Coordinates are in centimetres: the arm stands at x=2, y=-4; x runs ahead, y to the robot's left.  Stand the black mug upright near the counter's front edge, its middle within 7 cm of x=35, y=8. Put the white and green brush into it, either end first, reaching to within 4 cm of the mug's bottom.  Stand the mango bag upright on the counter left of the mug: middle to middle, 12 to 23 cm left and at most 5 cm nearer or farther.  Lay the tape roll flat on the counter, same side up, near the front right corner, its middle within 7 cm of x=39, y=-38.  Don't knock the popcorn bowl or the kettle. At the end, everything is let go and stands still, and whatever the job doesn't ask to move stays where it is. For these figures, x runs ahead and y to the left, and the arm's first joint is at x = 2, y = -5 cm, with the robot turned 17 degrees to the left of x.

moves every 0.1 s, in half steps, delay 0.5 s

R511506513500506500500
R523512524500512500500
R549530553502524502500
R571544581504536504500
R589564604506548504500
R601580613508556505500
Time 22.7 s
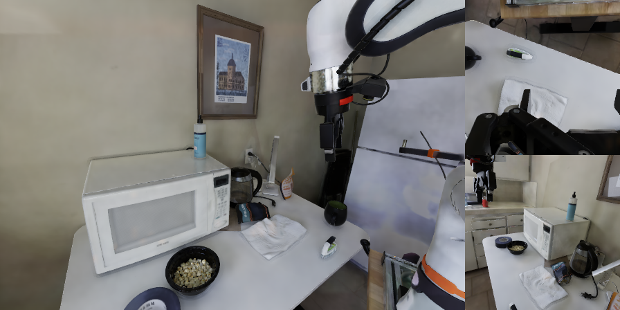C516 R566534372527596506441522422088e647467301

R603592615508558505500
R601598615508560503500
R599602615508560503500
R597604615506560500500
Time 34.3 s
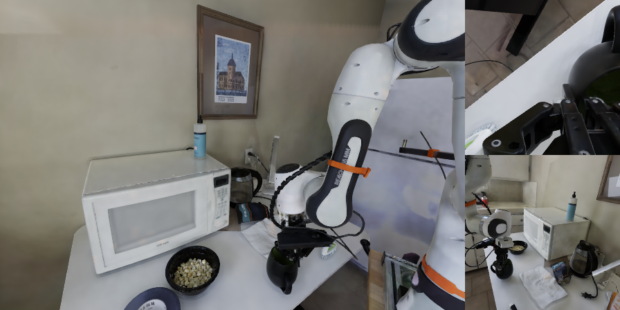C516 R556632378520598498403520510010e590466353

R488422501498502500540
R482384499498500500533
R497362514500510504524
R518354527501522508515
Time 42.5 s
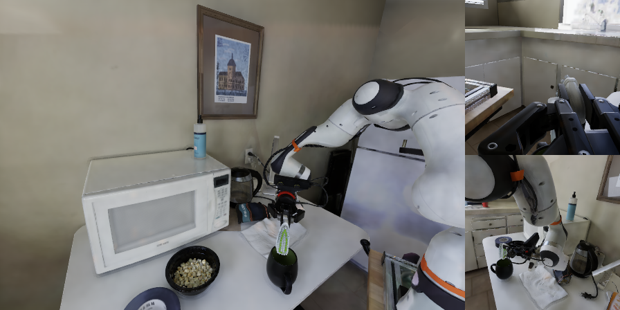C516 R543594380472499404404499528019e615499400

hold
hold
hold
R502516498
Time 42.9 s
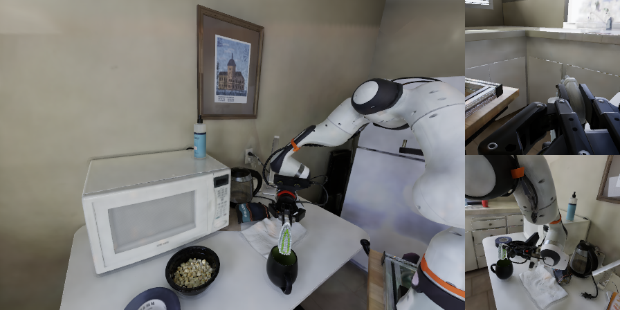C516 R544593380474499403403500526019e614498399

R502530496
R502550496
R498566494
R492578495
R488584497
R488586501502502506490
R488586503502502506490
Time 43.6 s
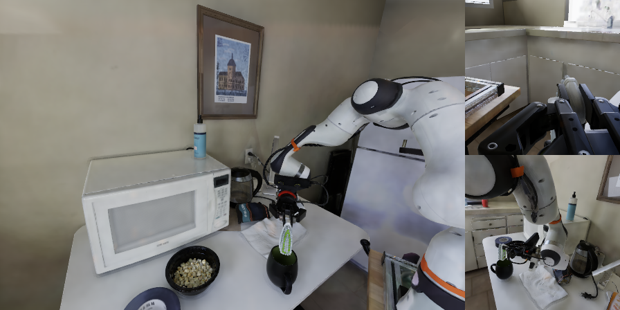C516 R546595380475500403403501525019e614499400

R488586503502502506490
R490588503502502506490
R490580501502502506490
R492570501501500508490
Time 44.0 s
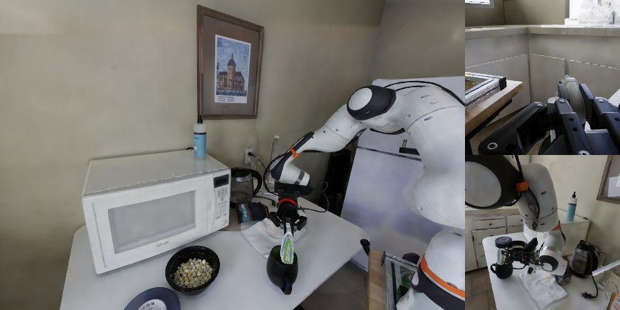C516 R546603379475499403403503525019e613505402

R490550501503500508490
R490536503503502508490
R490524503504502506490
R490520503504502506490
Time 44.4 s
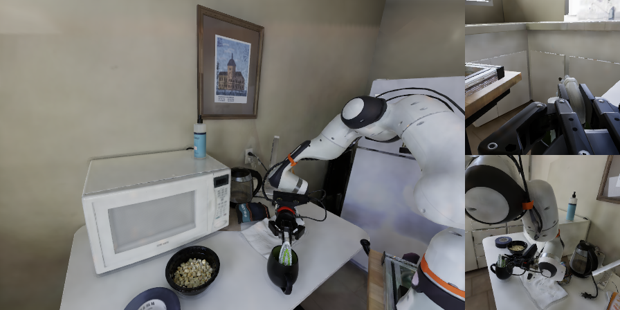C516 R546613379474499403403503526019e612511405

R490520503504502506490
R490518501504502506490
R492516499502500506490
R494512500
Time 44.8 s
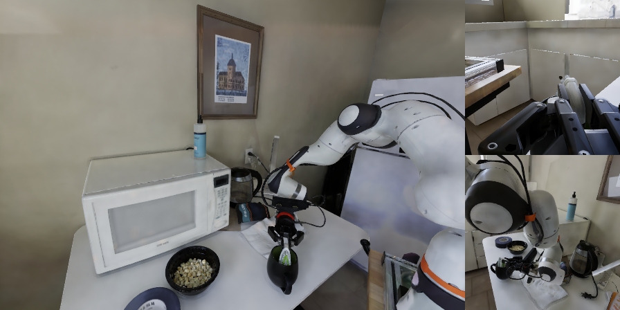C516 R546617379474499403403503526019e611516406

R496508500
R496504500
R498500502
hold
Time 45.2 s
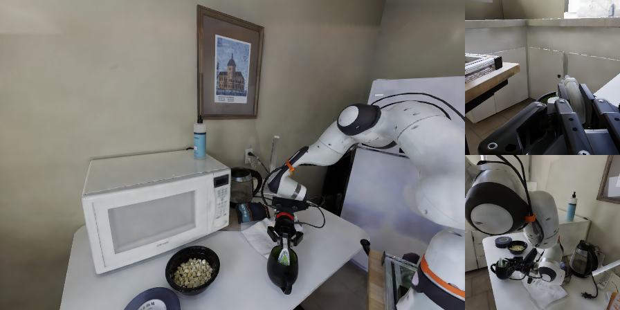C516 R545618379474500403403501526019e611516407

R498500500500502500514
R498500500500500500512
R498498500500500500512
R500498500500500500505
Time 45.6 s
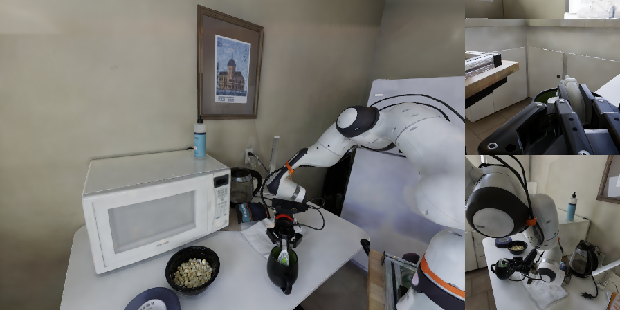C516 R545619379474499403403499526019e611518407

R502480502
R502464504
R502424506504500498540
R501384510506500496540
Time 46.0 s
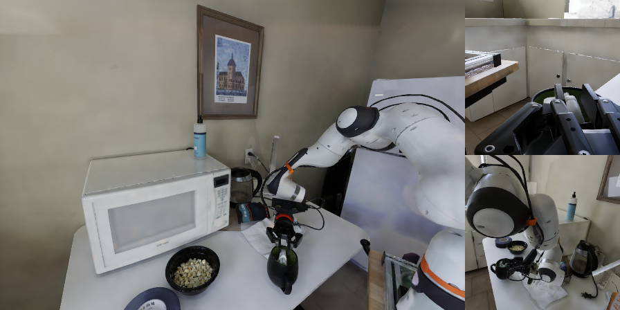C516 R544619379474499403403499526031e611518407

R486360497523496491540
R467350482537494484540
R431378449551492479537
R403410424564490478528
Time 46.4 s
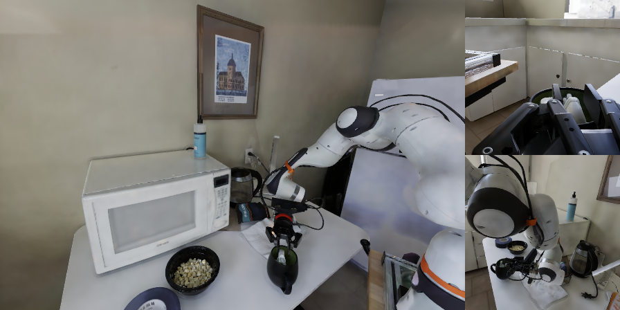C516 R544618380474500403403498526033e611515406

R382458402572488477519
R375494394574488477510
R374522398576488479500
R378538406573490481500e414428378
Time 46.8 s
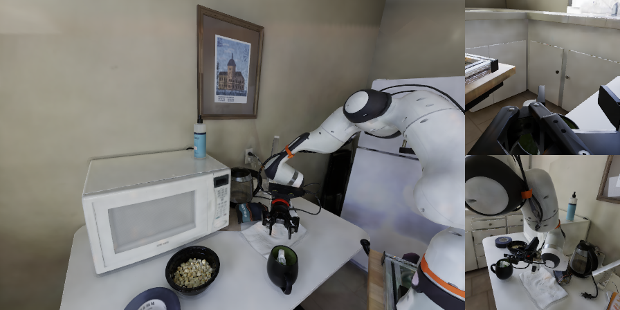C516 R537601382477513403403495522069e609501399

R381550418573492485500e415452394
R386560430573490487500
R387570443575490489500
R387574451575492491500
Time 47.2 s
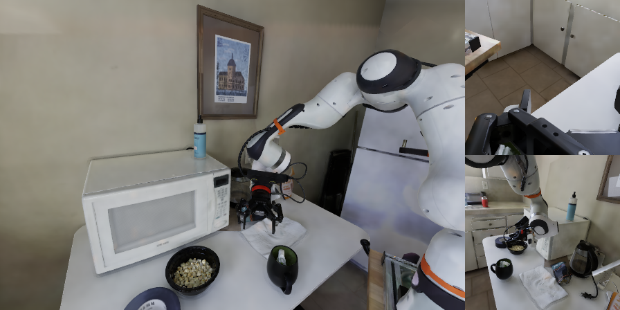C516 R514598368488549414401496512088e598483384

R381580456573492493500
R372586458570492497500
R380592464564494498500
R388598471560494500500
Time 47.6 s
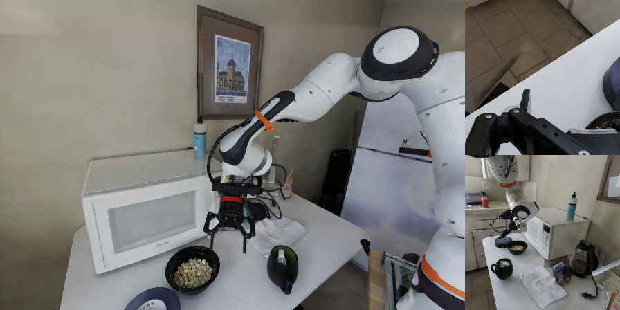C516 R492607355496578437400497503088e583479370

R409590484552496499500
R424582493544498501500
R445562506532502500500
R463544516522504501500
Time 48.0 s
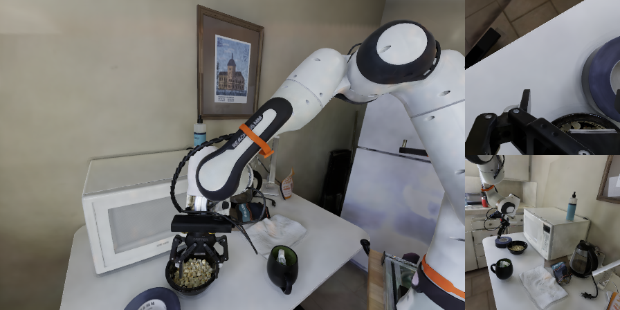C516 R474618345500596471400498494088e568483358

R478524523512506501500
R488510525508506501500
R495500522506506500500
R499498518504506500500
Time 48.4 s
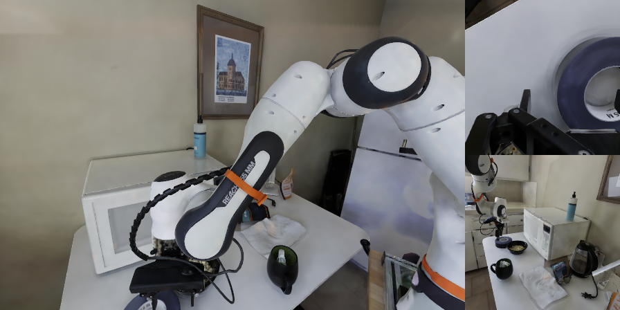C516 R462631339500600494401500489088e555492348

R501498514504506498500
R503498512504506498500
R503498510504504498500
R504498506
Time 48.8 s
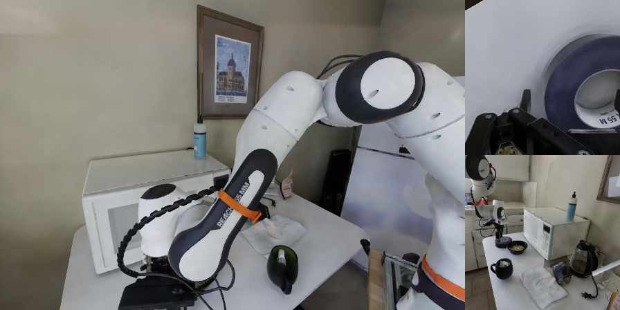C516 R459634340500600498401500488088e552496345

R504498502
R504498502
R504498502
R504496502
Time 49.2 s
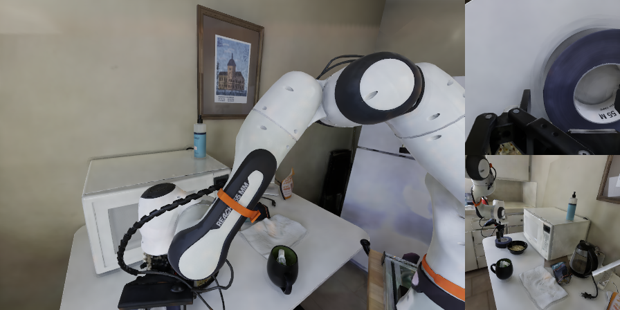C516 R459634341500600499400500490088e552496345

R504496500
R502496500
R502496500
hold
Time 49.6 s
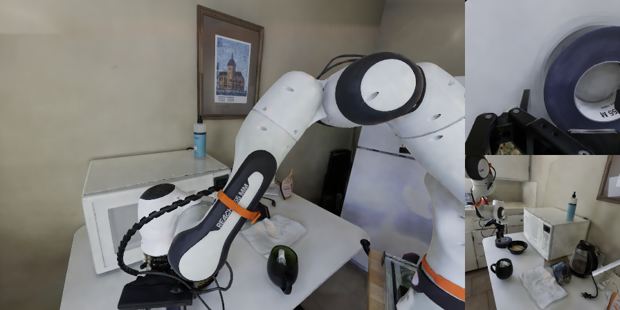C516 R459634342500600500400500491088e551496344

hold
hold
hold
hold
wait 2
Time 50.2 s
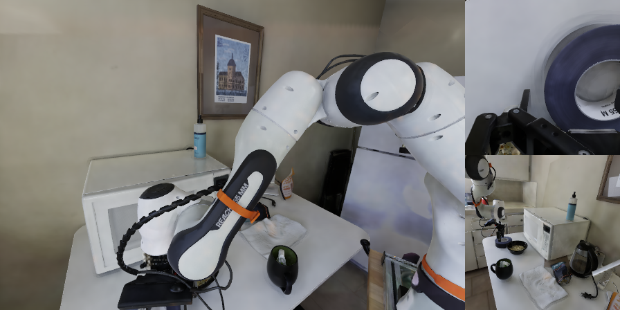C516 R459634342500600500400500491088e551496344

hold
R506516500
R508532505
R511550509
R511566511
R507570510
R499566508
R494554506498502506500
R490542503498502506500
R486530503500500506500
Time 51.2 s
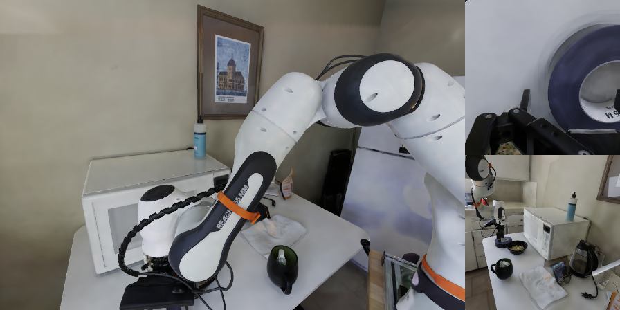C516 R461637343502600501400502491088e551497345

R484522503500500506500
R482518503500500506500
R482518503500500506500
R484518503500500506460
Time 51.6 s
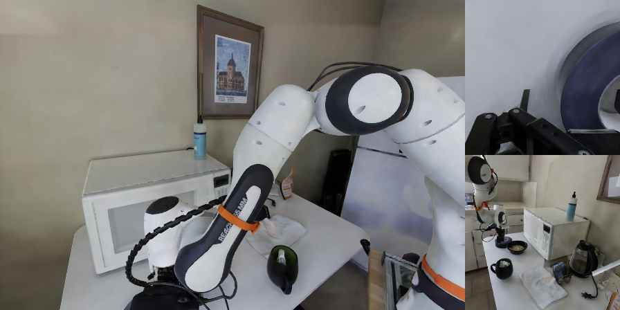C516 R463644343503600500400503491088e549500345

R484518501500500506460
R488518501500500504460
R490512501500500504460
R494506500500500502460
